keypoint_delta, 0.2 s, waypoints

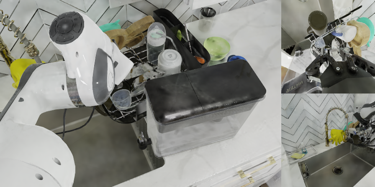R -64 639 528, 21 88 43, -8 -42 90, 47. Camera 832, 0 82 57, 100 1 0

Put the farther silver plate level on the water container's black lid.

R510513518487504498497498505
